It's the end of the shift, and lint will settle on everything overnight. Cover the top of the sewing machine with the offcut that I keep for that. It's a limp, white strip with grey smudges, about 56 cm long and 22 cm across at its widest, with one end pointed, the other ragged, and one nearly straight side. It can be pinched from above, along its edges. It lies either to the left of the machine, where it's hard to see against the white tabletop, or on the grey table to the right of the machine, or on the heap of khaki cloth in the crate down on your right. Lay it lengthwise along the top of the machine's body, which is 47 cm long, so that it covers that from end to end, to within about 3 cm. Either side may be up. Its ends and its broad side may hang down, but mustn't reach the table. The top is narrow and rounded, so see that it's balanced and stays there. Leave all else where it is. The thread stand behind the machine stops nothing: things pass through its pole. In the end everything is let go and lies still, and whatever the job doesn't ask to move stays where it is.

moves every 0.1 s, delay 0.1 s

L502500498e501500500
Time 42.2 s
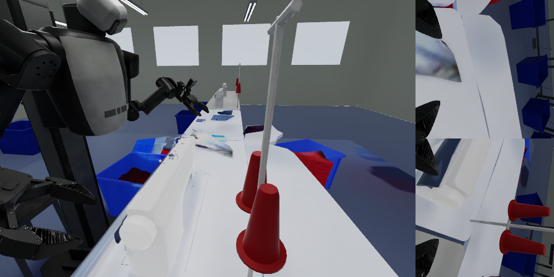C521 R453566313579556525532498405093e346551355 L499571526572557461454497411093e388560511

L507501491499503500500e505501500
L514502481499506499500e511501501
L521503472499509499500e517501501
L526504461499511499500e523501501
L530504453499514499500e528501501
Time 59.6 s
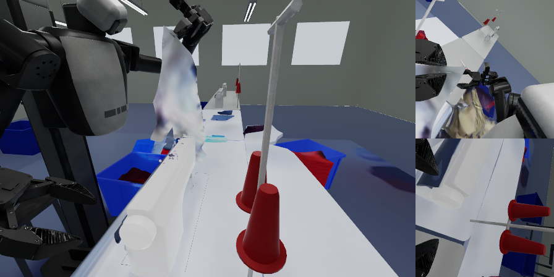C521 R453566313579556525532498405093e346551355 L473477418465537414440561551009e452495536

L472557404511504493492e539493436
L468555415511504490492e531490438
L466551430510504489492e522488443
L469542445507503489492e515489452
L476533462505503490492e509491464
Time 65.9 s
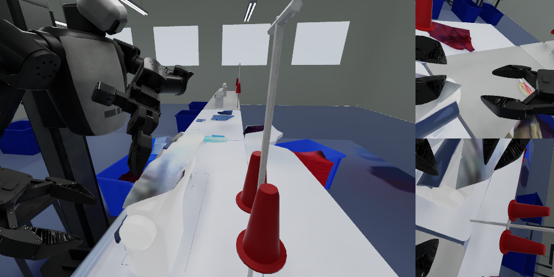C521 R453566313579556525532498405093e346551355 L463555337514551415435569531016e467517472

L501500500500500500516
L501500500500500500512
L500500500500500500505
hold
hold
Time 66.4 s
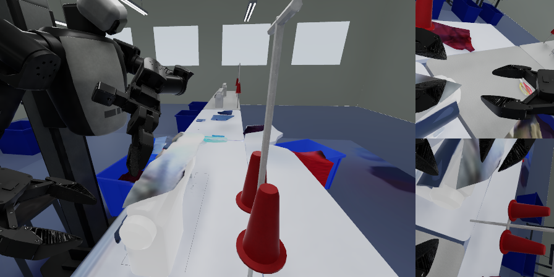C521 R453566313579556525532498405093e346551355 L463555337514551415435569531031e467516473

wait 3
L500495506
L499489511
L499479515500500500509
L498473516500500500509
L498465518499500499522
L497461519499500499518
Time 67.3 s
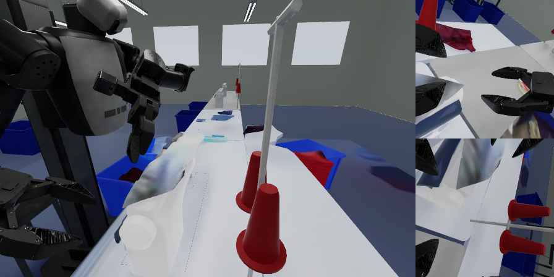C521 R453566313579556525532498405093e346551355 L462548343514552416434568532040e469514477

L497458520499500499527
L498458520499500499520
L499473512499500499513
L501488503498500499505
hold
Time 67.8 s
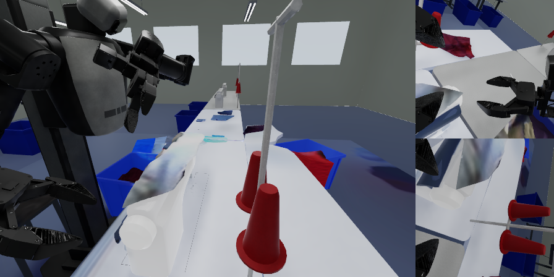C521 R453566313579556525532498405093e346551355 L461533351515552416435569531069e471508482

hold
hold
hold
hold
hold
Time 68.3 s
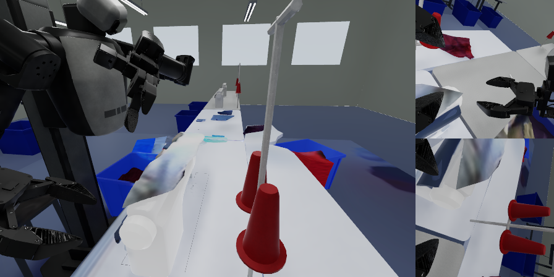C521 R453566313579556525532498405093e346551355 L461533351515551415435569531070e471508482

hold
hold
hold
hold
hold
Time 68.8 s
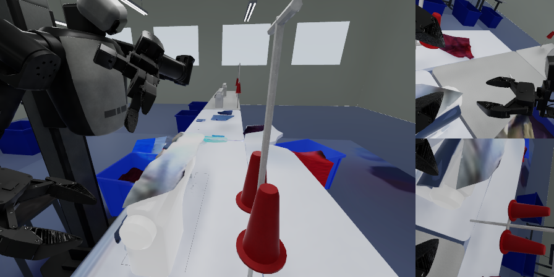C521 R453566313579556525532498405093e346551355 L461533351515551415435569531070e471508482

hold
hold
hold
hold
hold
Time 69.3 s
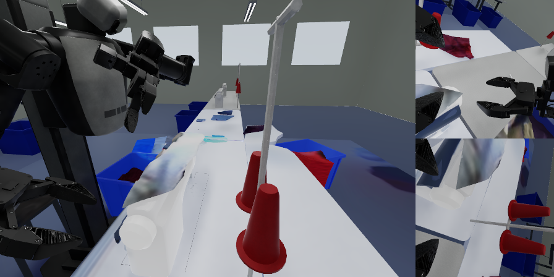C521 R453566313579556525532498405093e346551355 L461533351515551415435569530070e471508482

done
